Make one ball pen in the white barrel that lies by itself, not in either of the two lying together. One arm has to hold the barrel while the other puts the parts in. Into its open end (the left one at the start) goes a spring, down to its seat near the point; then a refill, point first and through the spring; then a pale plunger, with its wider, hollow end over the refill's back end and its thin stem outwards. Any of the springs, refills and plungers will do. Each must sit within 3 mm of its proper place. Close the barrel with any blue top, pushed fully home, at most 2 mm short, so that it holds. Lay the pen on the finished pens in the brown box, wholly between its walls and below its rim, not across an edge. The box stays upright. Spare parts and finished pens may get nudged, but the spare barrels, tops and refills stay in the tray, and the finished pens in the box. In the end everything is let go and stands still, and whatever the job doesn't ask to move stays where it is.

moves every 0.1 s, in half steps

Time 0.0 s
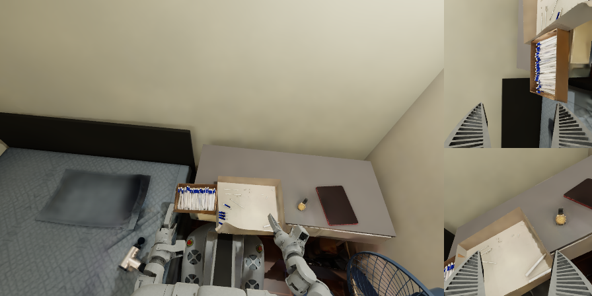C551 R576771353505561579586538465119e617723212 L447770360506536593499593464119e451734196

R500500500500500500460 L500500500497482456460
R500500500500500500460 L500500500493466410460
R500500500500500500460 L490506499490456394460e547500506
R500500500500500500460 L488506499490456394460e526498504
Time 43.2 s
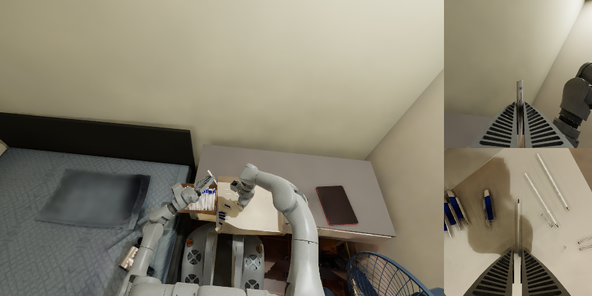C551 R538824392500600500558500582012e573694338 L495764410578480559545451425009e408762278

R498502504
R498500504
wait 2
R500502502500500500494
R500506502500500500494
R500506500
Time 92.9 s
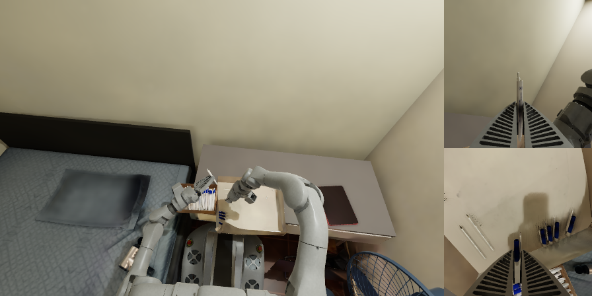C551 R513806398467593514454497411011e581673334 L495764410578480559545451425009e408762278

R501382538516500531500
R495382537516502531500
R485384537514502531500
R481386536514500531500
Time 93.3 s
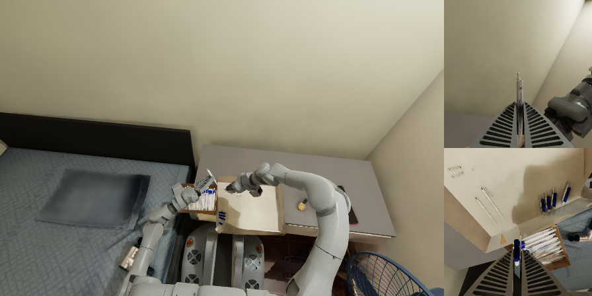C551 R511784405448582523454496411011e595666326 L495764410578480559545451425009e408762278

R471390534516500529500
R462392533516500531500
R450394530514500531500
R446398528514500531500
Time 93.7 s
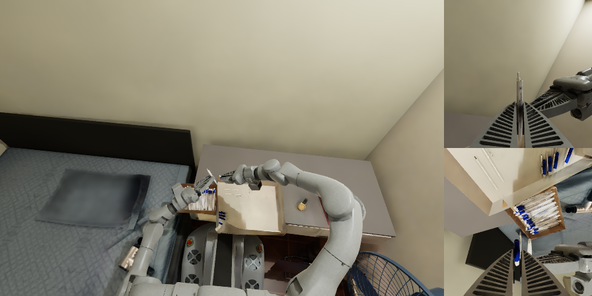C551 R503764410433567530455495411011e603666321 L495764410578480559545451425009e408762278

R436404525514500531500
R432410523514500531500
R427426520512500531500
R425434516512500531500
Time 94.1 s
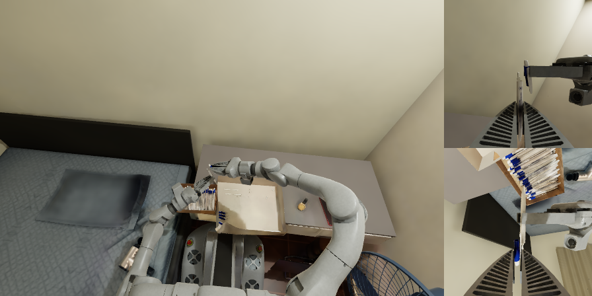C551 R488746415420548536456494410011e605670320 L495764410578480559545451425009e408762278

R445458510510502525500
R464476507507502519500
R484490503505500512500
R494496500
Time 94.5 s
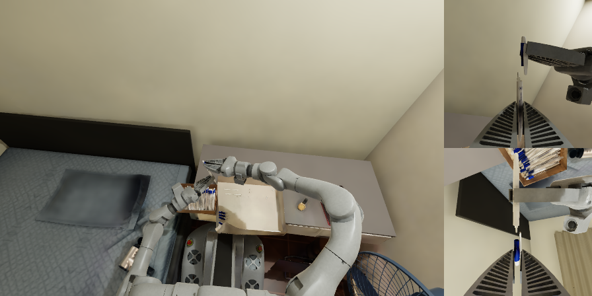C551 R482741416415537538456493410011e606675322 L495764410578480559545451425009e408762278

hold
hold
hold
hold
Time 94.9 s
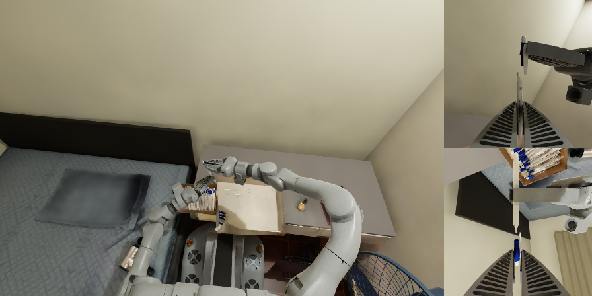C551 R482741416415537538457493410011e606675322 L495764410578480559545451425009e408762278

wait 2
R498502500
R498506502
R498508502
R496506502
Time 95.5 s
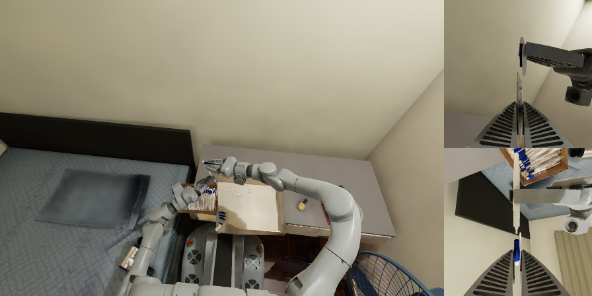C551 R482742416415537538457493410011e606676322 L495764410578480559545451425009e408762278

R496506502
R496506502
R496508502
R496508502
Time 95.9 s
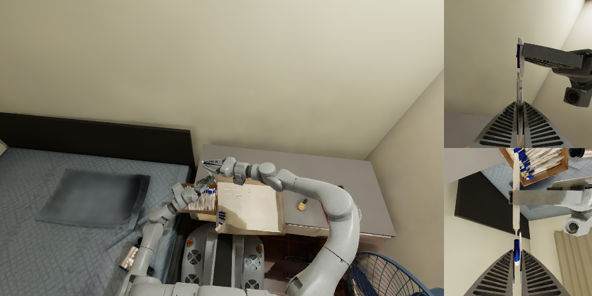C551 R481743416415536538457493410011e605676323 L495764410578480559545451425009e408762278

R498506502
R500506500
R500506500
R500506500
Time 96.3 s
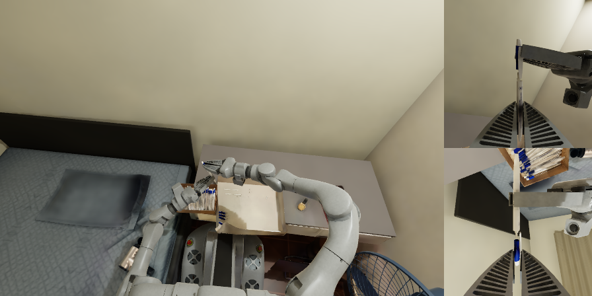C551 R481744416415536538457493410011e605677323 L495764410578480559545451425009e408762278

R500504500
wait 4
R502502500
R504504500
R504506500
R504506498
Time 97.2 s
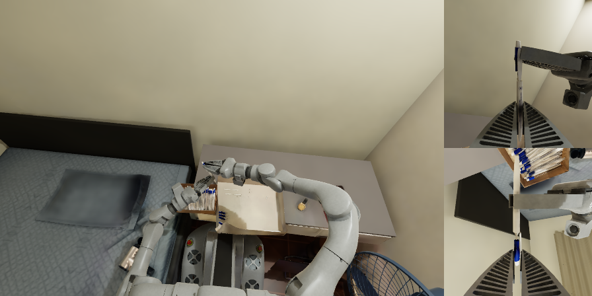C551 R481745416415537538457494410011e605677323 L495764410578480559545451425009e408762278

R504506498
R504506498
R504504498
R504504498
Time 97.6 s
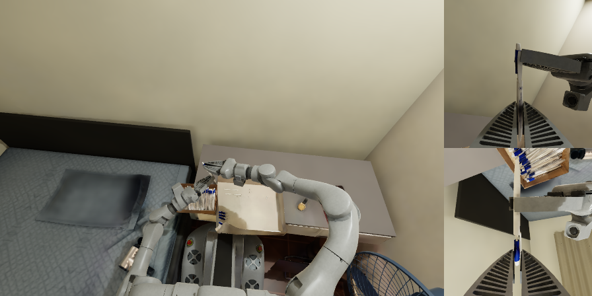C551 R481745416415537538457494410011e605677323 L495764410578480559545451425009e408762278

R506504498
R506504496
R506504496
R504504498
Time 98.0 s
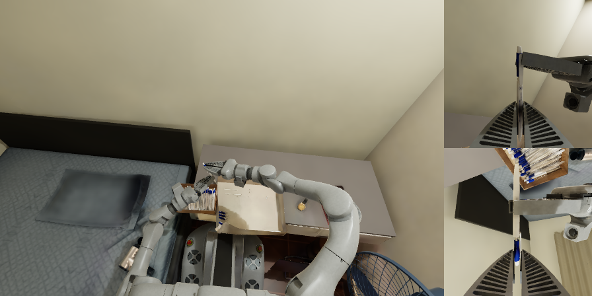C551 R482746415415537538457493410011e606678322 L495764410578480559545451425009e408762278

R504506498
R504506498
R504506498
hold
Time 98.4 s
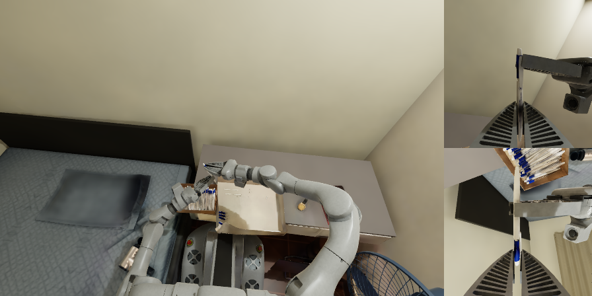C551 R483747415415537538457493410011e606678322 L495764410578480559545451425009e408762278

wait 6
R502500500
R502502498
R502504498
R502504498
R504506500
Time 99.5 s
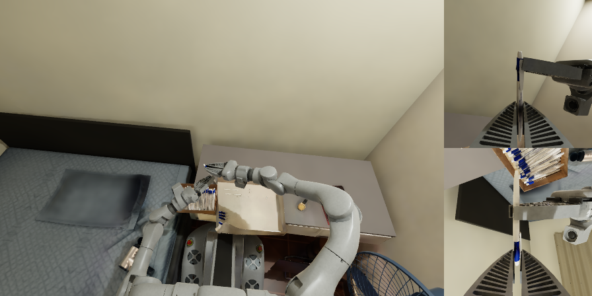C551 R483748415415536538457493410010e607678322 L495764410578480559545451425009e408762278

R504506498
R504506498
R502504498
R502506498
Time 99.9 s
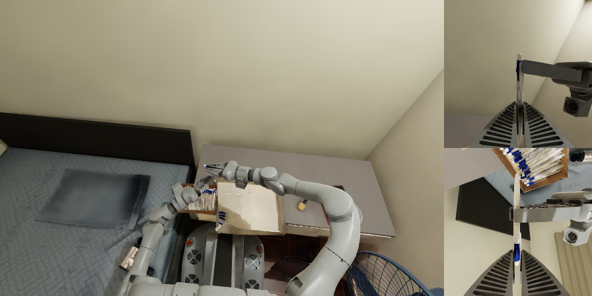C551 R484748414415536538457493410010e607679322 L495764410578480559545451425009e408762278

R502508498
R504508496
R504510496
R504508498
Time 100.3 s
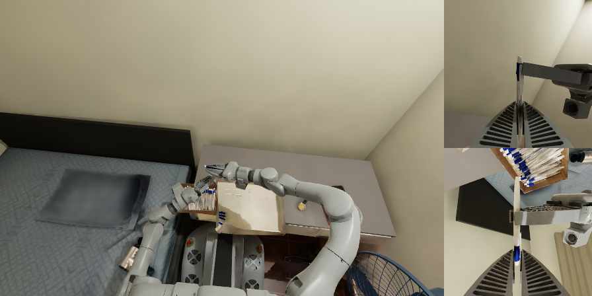C551 R484749414415536538457494410010e607679322 L495764410578480559545451425009e408762278

R504508498
R502508498
R504508496
R504510496
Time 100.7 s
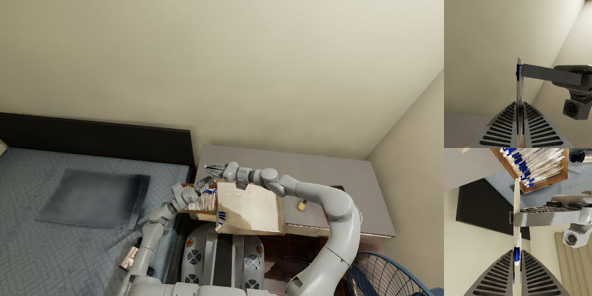C551 R485750414415536539457494410010e607680322 L495764409578480559545451425009e408762278

R506512496
R506512496
R506514496
R504512496
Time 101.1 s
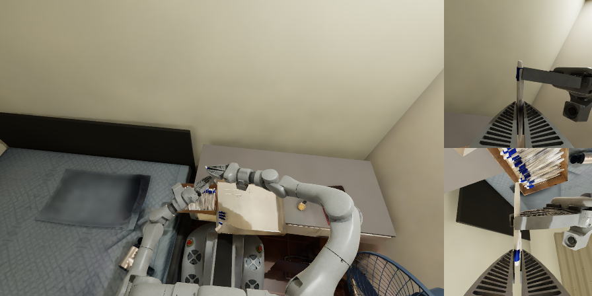C551 R485751414415536539457494410010e608680321 L495764409578481559545451425009e408762278

R502506498
R502506498
R502506498
R502506498
R502506498
R502506498
R502506498
R502506498
R502506498
R502506498
R502506498498500498513
R502506498498500498513
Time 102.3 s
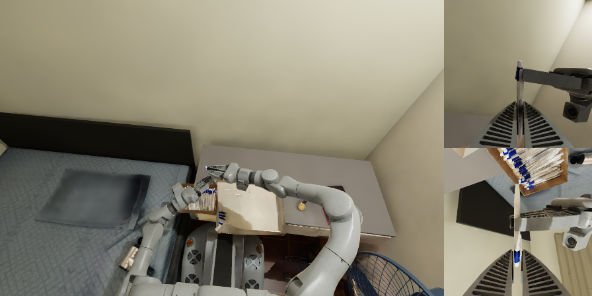C551 R486752413415537538456493410017e608680321 L495764409578481559545451425009e408762278

R500502498500500500509
R498494500
R498496502
R500496502
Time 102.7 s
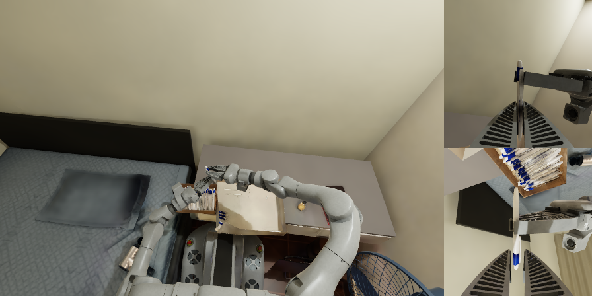C551 R486752413415537538457493410022e608680321 L495764409578481559545451425009e408762278

R498496502
R500476502
R500456502
R500424502
R498404500
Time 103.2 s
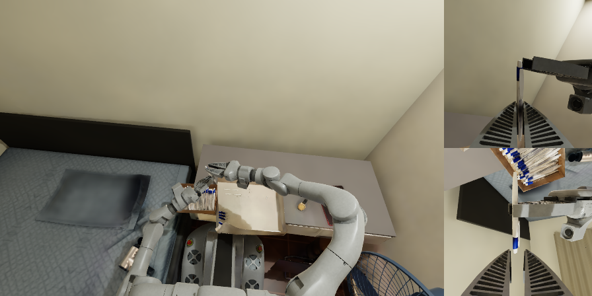C551 R486743413415537538456493410022e609676320 L495764409578481559545451425009e408762278

R498432502
R500472502
R500496498
hold
hold
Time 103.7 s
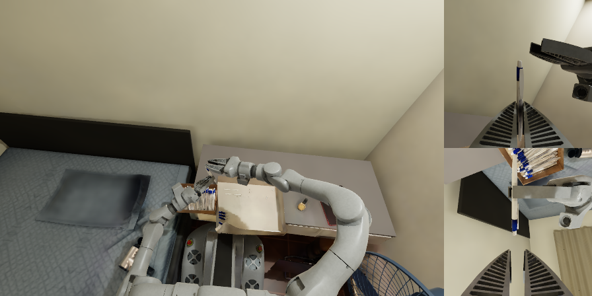C551 R486737413415536538457494410022e609672318 L495764409578480559545451425009e407761278

L492510499492502505500
L486518497485504509500
L475534492475506516500
L471546488467508521500
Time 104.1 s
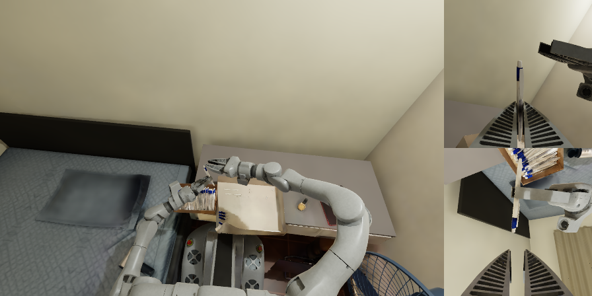C551 R486737413415536538457493410022e609672318 L490767410580493559547446430009e402757278

L467550486464508525500
L467550486464508525500
L467548488466506525500
L465546489466506525500
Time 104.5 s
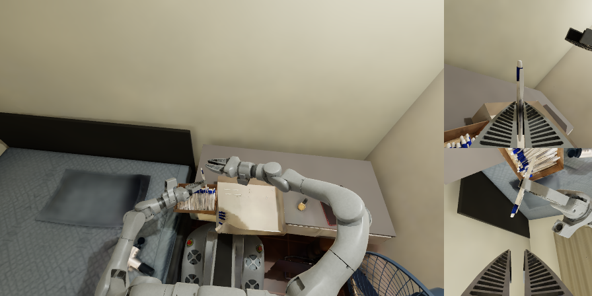C551 R485737413415536538457493410022e609672318 L484776408581520554553437443009e393748281

L463544489466504525500
L461542491466502525500
L461542491466502525500
L459540493468500525500
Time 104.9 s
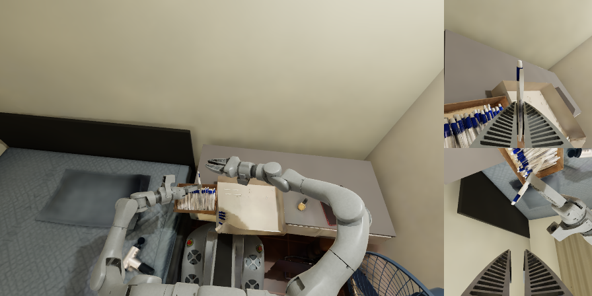C551 R485737413415536538457493410022e609672318 L476784406576545546563435458009e390740289

L461540493468500525500
L463538491468500525500e493444563
L461534493468498527500e493436567
L444534500470496530500
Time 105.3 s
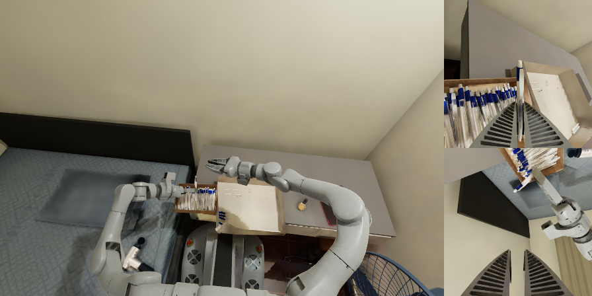C551 R485737413415536538457493410022e609672318 L469793403566567533575439474009e390731301

L450530500472496528500
L460526501476496524500
L464512507485496517500
L470506506489496515500
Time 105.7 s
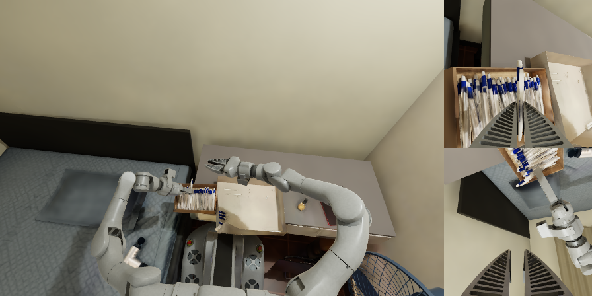C551 R485737413415536538457493410022e609672318 L463799403555580523583447485009e392721312

L474514500487496515500e505450534
L476514500487498513500e505448534
L471500514493496511500
L481498511495496508500
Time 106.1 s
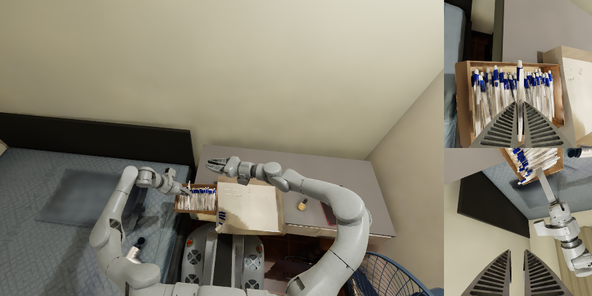C551 R485737413415536538457493410022e609672318 L459802402548586517588453491009e393714318

L492502503496498506500
L496506500496500504500e501470512
L494510498494500504500e503466516
L485496511498496506500
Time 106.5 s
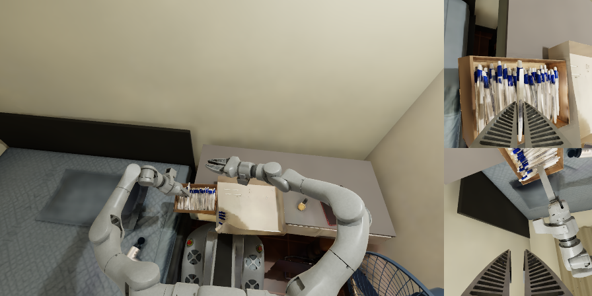C551 R485737413415536538457493410022e609672318 L458803401545588514589456493009e394710321

L489496509496496506500
L488508501494498506500
L494504500
L500502496e500484504
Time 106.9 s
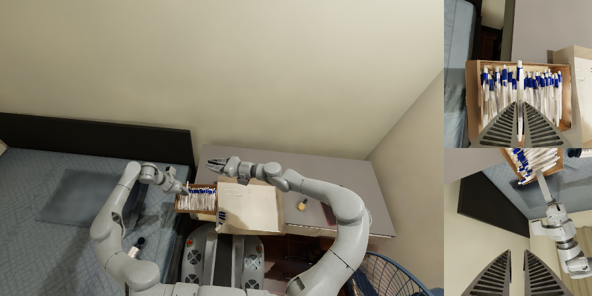C551 R485737413415536538457493410022e609672318 L457804402542590512591458496009e395708322

L501504492e498486502
L496494504
hold
hold
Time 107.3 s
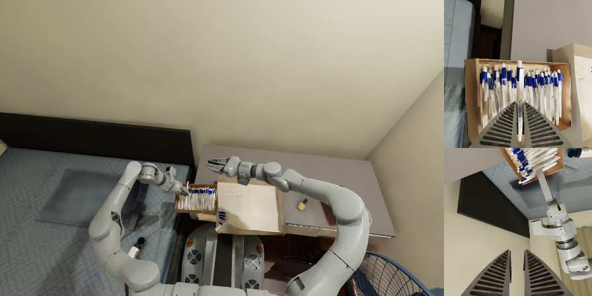C551 R485737413415536538457493410022e609672318 L457803402542590512591458495009e395707323

L498504498
L500504498
hold
hold
hold
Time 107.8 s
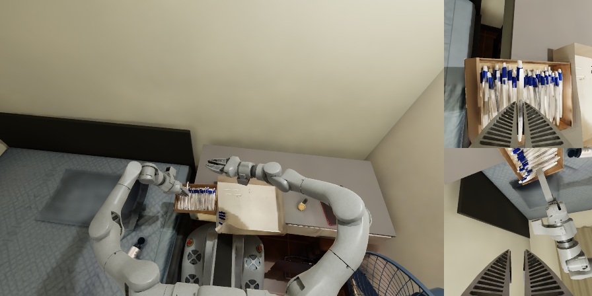C551 R485737413415536538457493410022e609672318 L457804402542590512591458496009e395707323

hold
L502504500498500500500
L502508498496502500500
L504508498494502500500
L508508497494502498500
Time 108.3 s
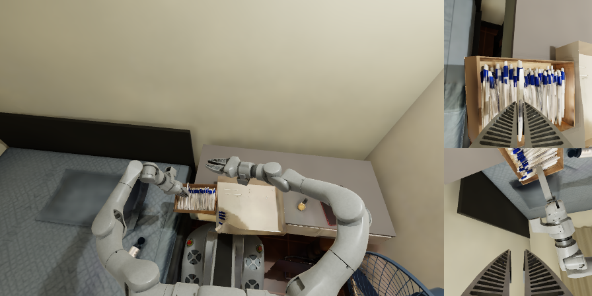C551 R485737413415536538457493410022e609672318 L457806402542590509591458497009e397706325

L508506497494502498500e518478523
L506508496492502501500e518472525
L499490514
L505492514
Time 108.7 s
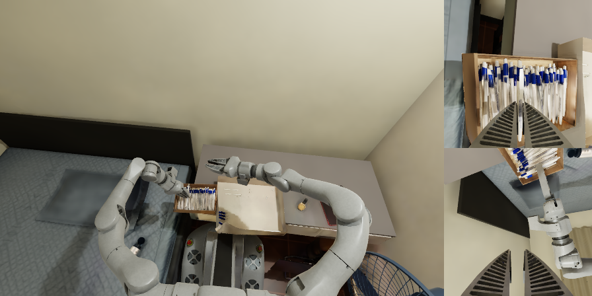C551 R485737413415536538457493410022e609672318 L458807401542591506591459497009e400704329

L504506502
L500510498
L502510498e500484502
L502510500e500480504
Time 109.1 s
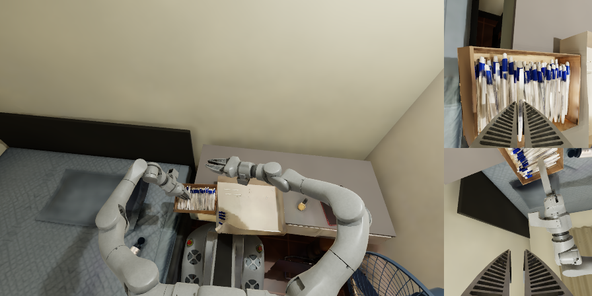C551 R485737413415536538457493410022e609672318 L458810400542591504591458497009e401703329

L497498514
L499500512
L498508504
L500510502
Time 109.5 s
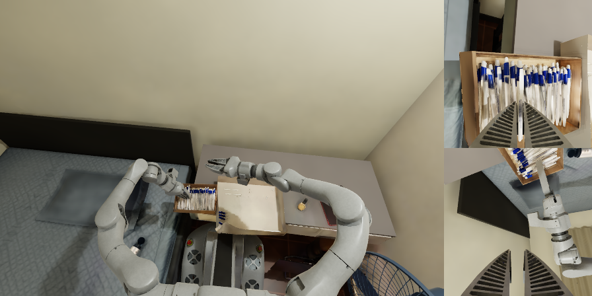C551 R485737413415536538457493410022e609672318 L458811401542591505591458497009e401702330

L500512502e502488504
L500512502e502484506
L500500500500500500500
L500500500
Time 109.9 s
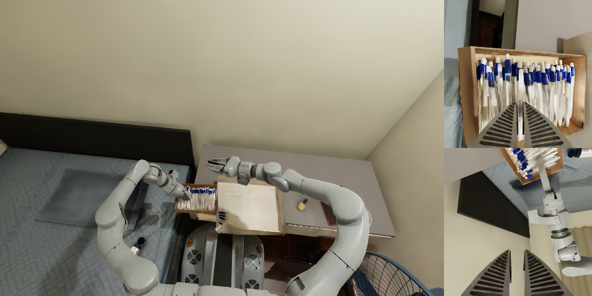C551 R485737413415536538457493410022e609672318 L458813400542591504591458497009e402700331

hold
hold
L500500498500500500510
L500500498500500500510
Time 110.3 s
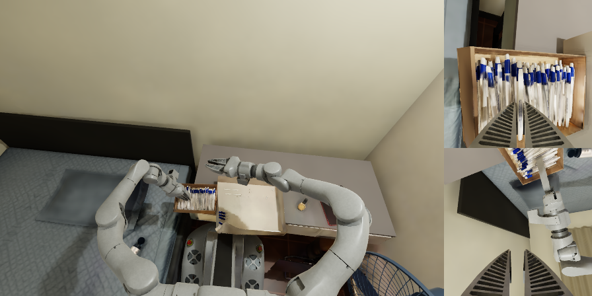C551 R485737413415536538457493410022e609672318 L458813400542591504591458497014e402700331

L500500500500500500507
hold
hold
hold
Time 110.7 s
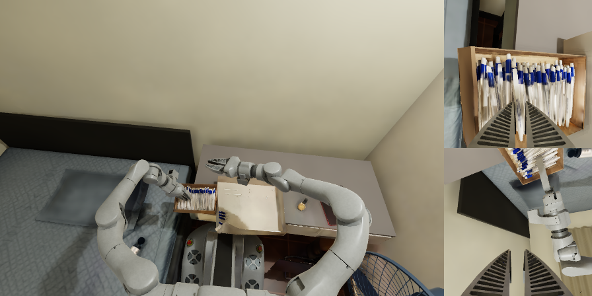C551 R485737413415536538457493410022e609672318 L458813400542591504591458497017e402700331

L498492500
L496482498
L492460499
L488444497
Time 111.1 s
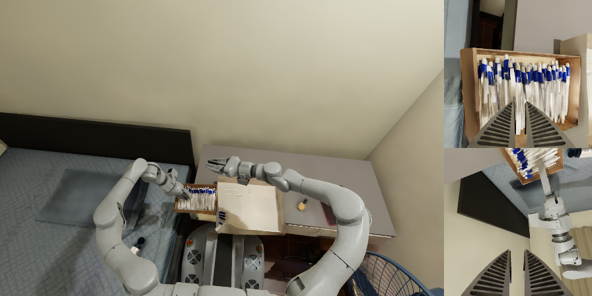C551 R485737413415536538457493410022e609672318 L457808400542591504591458498017e401698330

L484436499
L482436499e489452493
L488460501e496464496
L497470514
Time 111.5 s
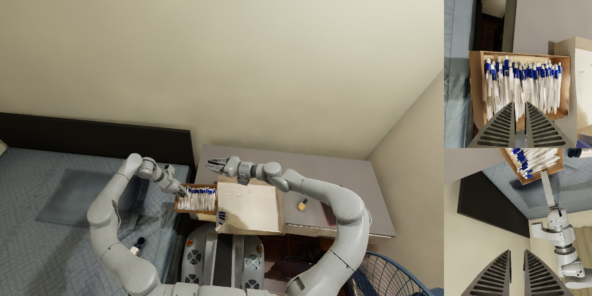C551 R485737413415536538457493410022e609672318 L454800399541591504591459498017e399692329

L503488508
L502494502
L502496502
L502496502
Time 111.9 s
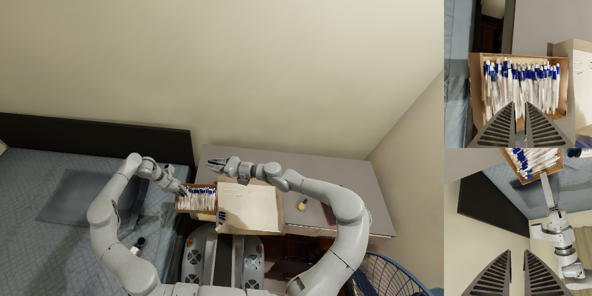C551 R485737413415536538457493410022e609672318 L455799399542591504591459497017e399692329

hold
hold
hold
hold
